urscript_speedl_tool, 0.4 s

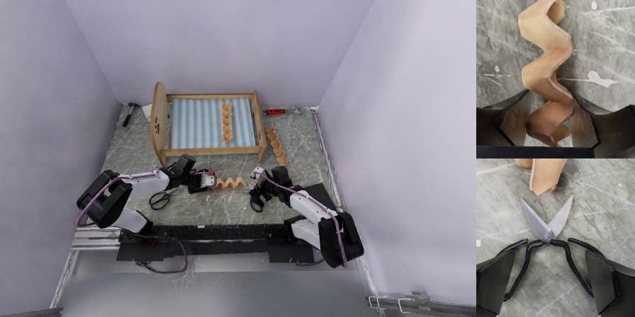R 151 955 384, -59 72 35, 52 1 85, 85. L -99 951 411, 67 73 16, 4 18 -98, 43. Camera 974, 5 86 51, 100 -6 0

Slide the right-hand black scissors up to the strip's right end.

speedl(in_tool([0.012, -0.002, 0.015, -0.11, 0.00, 0.10]), a=5) # right
rq_move(2) # right
speedl(in_tool([0.000, 0.000, 0.000, 0.00, 0.00, 0.00]), a=5) # left
rq_move(136) # left
